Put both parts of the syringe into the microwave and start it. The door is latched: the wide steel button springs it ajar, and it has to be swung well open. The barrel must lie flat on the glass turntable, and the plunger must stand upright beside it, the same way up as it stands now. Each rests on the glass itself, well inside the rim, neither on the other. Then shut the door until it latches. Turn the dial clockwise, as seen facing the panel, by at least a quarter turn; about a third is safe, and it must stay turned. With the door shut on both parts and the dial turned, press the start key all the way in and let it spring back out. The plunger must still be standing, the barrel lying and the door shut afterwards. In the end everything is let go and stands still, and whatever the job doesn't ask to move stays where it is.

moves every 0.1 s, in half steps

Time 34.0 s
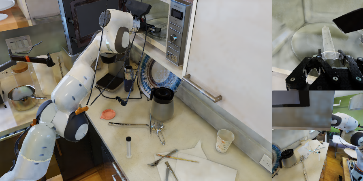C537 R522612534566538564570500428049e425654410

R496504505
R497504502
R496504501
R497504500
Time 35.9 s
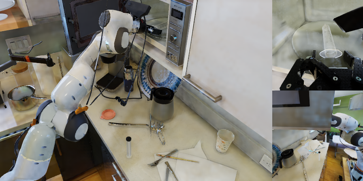C537 R522614535566539564570500428075e425653410

R500488497
R502488499
R502490499
R502492499
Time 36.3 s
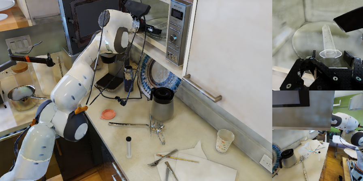C537 R522613535566539564570500428075e425653410

R503492500
R487488482
R469482466
R449482446
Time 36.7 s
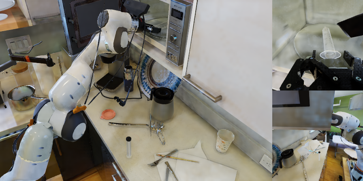C537 R520610534566537565570501429075e422650407

R433484428
R427492422
R426502415494504502500
R427512410494506502500
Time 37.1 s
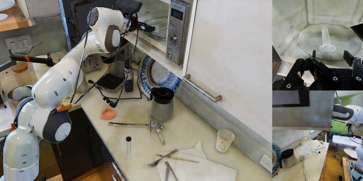C537 R511606525566537565570501428075e413638394

R430518407496506501500
R446530401496514501500
R461540394497520500500
R473544400497524500500
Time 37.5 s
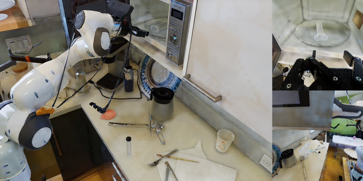C537 R504608512570538560564501424075e403630382

R487550402499526498500
R496550405499530498500
R504552405499532498500
R502538429499526498500
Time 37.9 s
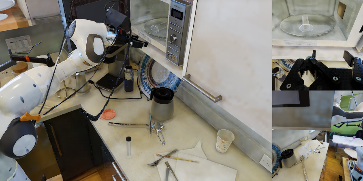C537 R505615498578538549553501415075e396628373

R502538429499526498500
R501540424499530498500
R504544415499534498500
R499532436499526498500e457498482
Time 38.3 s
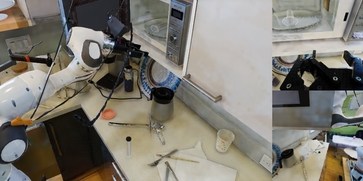C537 R506622488584538538541501409075e391627368

R494534435499524498500e452498483
R491540432498526497500
R490546427498528497500
R484554425496526495500
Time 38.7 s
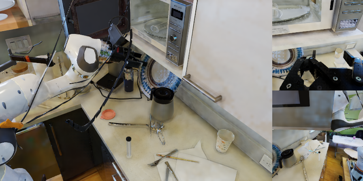C537 R506629479588538528530502405075e385627365

R478558427496526495500
R474558429498524494500
R468560437498520494500
R461562442498518494500
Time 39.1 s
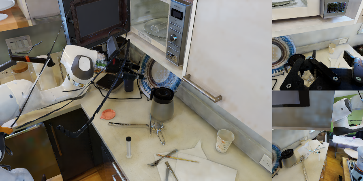C537 R503640470590538519520501402075e378627361

R458564444498516494500
R469540458500512493500
R467538462500510493500
R464540465498508491500
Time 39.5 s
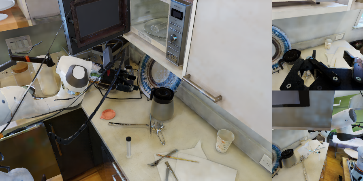C537 R497650464591538514515501401075e372628358

R458550467498508491500
R464538475498506491500
R462540473498506491500
R461542472500506490500
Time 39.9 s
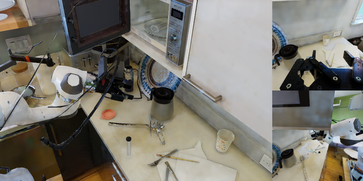C537 R492660460592538512512501401075e366630355

R457550470500506490500
R465536476500506490500
R464536475498504491500
R462538473500506490500
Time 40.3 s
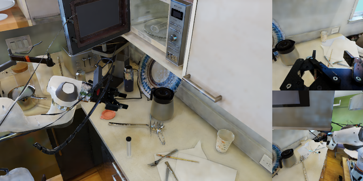C537 R486671455592537510510501401075e361632353

R458546471500506490500
R466532478499504488500
R465534476499504488500
R465536476499506488500
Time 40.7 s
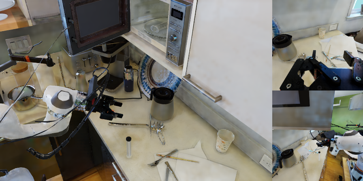C537 R480681451593536508508501400075e356634351

R461544474499506488500
R470530483499504488500
R474532485500504487500
R475538486499504486500
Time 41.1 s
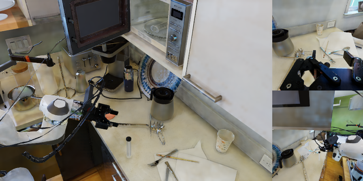C537 R475691447593535506506501400075e353636349

R473550488499504486500
R481532494499502486500
R486536498499502486500
R491540502501502484500
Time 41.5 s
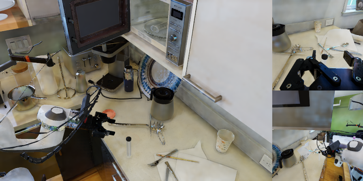C537 R471701445594533504505500400075e351637350

R492554503501502484500
R494538509500500487500
R500546517500500487500
R505552524499498486500
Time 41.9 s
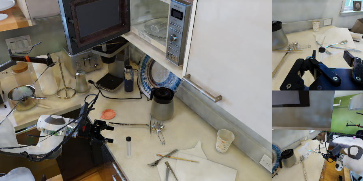C537 R469712441596527503503500400075e350636354

R506564528499498486500
R506558531500498490500
R505552534501498492500
R506544538501496492500
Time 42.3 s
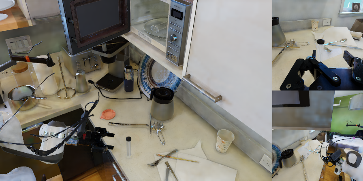C537 R469722440597523502502499400075e354634362

R506538538501496492500e575472556
R506532541502496493500e574474552
R504526542504496495500
R505520544504496495500
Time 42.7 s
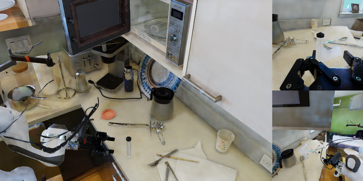C537 R469729439598520502502499400075e361632367

R504512545504496495500
R505508546505496496500
R506508548505496496500
R506506548505496496500
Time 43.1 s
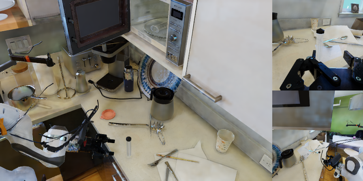C537 R469732439598519502502499400075e365630370

R505504546503496498500
R505498546
R505492546503496498500
R505488546503496498500
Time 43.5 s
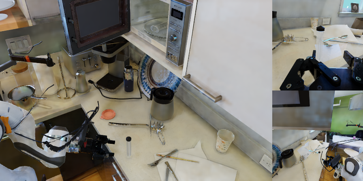C537 R469734439598519501502498400075e368630372

R505486546503494498500
R505486546503494498500
R505490536
R504496525
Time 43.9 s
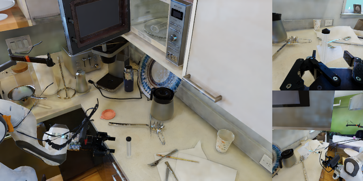C537 R470732444598517504504500400075e369630373

R501500512
R500502503
hold
hold
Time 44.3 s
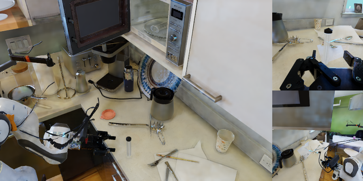C537 R470733445598518504504500400075e371629374

R499498496
R499498496
R499498496
R499498496
R499498496
R499498496
R499498496
R499496498
R499496498
R500496500
R500496500
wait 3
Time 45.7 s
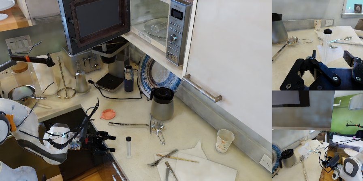C537 R470732445598517504504500400075e371629374

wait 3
R521520502
R544538502
R542540499
R550554500501504504500
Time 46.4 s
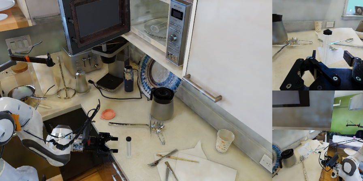C537 R474734444599515506506499400075e376629376

R550556507502504506500
R548552514502504506500
R548548514502504509500
R545542514502506509500
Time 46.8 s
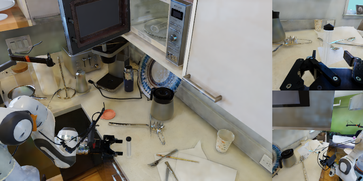C537 R480738444599514506506499400075e388629380

R541534512500506507500
R533526508502504506500
R531524504502504506500
R530520503501504504500
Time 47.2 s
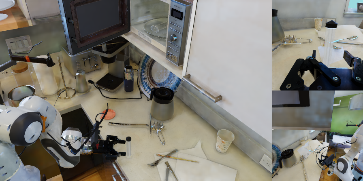C537 R484740445599515506506500400075e395629381

R531518504501504504500
R532518503499504506500
R532520503499504506500
R527518502499504506500
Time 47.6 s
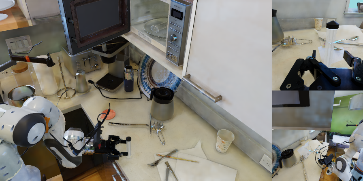C537 R486740445599515506506500400075e397629381

R521518502499504506500
R517516502499504506500
R514516502
R514516502
R513516500
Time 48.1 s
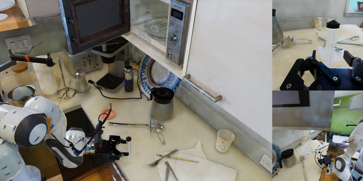C537 R487741445599516505505501400075e399629381

R513514500
R508512501
R506506501
hold
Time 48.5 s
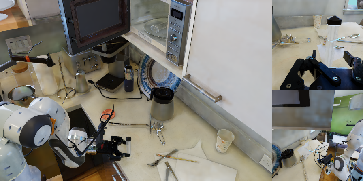C537 R489743445598518504504501400075e402630382

hold
R498496501
R497496500
R497496500
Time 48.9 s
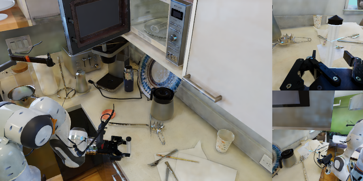C537 R489743445598518504504500400075e402630382

R497496500
R497496500
R497496500
R497496500
R497496500
R497496500500500497460
R497496500500500497460
R497498500499500498460
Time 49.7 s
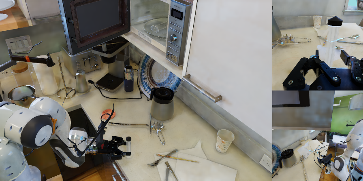C537 R489743445598518503503500400061e402630382

R496500501500500500460
R497500500500500500460
R497500500500500500460
R499500498500500500469
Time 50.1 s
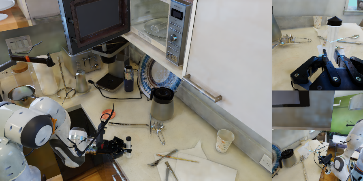C537 R489742445598517504504500400024e402630382

R499500498500500500476
R499500498500500500476
R499500498500500500476
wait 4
R498482497
R496464498
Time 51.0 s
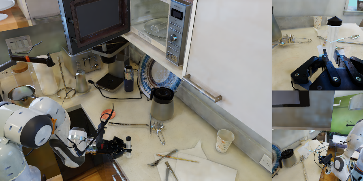C537 R489742445598517504504500400024e400630381

R492422499
R483386498
R488350504
R492326509
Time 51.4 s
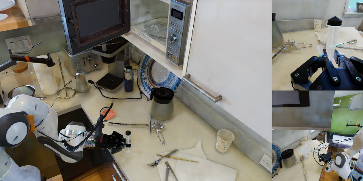C537 R488730446598519503503499400024e383629378

R506320521502498496490
R520324533503496498490
R532334543
R543346548501496504490
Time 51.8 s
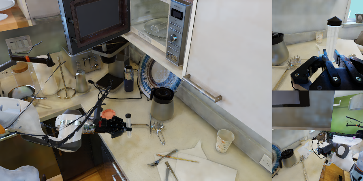C537 R490703450599514505505500400024e364631371

R547354552500496507490
R552358556500496507490
R553360558500496507490
R554360559500494507490
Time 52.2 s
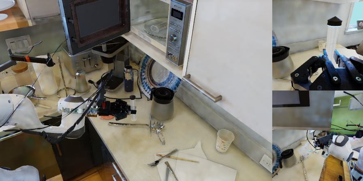C537 R496680457599514506507499400024e362631369

R557362560502494509490
R558364561502492509490
R559368566502488509490
R558370571500486510490
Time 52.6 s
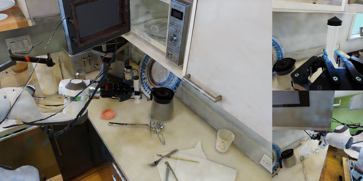C537 R500657464599513510510500400024e365630369

R554372575500480510490
R547370580500476510490
R540370583500468510490
R532370586499464508490
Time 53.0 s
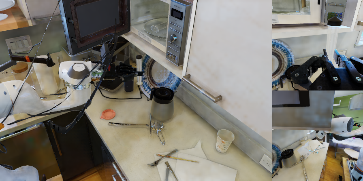C537 R502636474597515521521499402023e371629368

R524370589500458507490
R520368590500454507490
R517368592499452506490
R517366592499450506490
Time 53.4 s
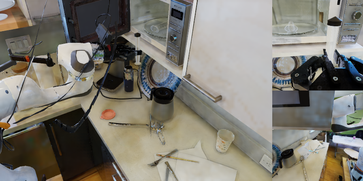C537 R500615484589516542542500409023e378627367

R518368597500450503490
R517368600500450503490
R524412579500464500490
R530452557500478500490
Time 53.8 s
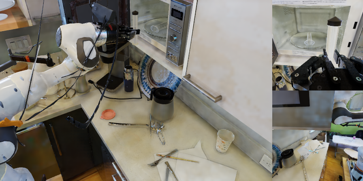C537 R497597494578517559560500420023e387627367

R534488539500490500490
R535502526
R533502520
R532500516
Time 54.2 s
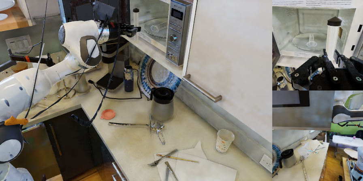C537 R499596496577518561562500422023e390627369

R527500512
R518500511
R508500507
hold
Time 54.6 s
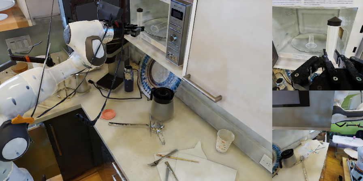C537 R502596498576518562563500422023e393627371

R496498498
R496498495
R496502495
R498502494
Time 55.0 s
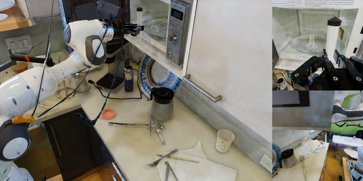C537 R502595498576517562563501423023e394627372

R498504494
R498504494
R498504494
R498504494
R498504494
R521504514
R542506533
R564506552
R583502568
R593498578
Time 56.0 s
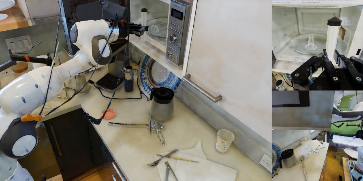C537 R508597503576518563563501423023e399629376

R597494582
R595490584
R595488584
R588488577
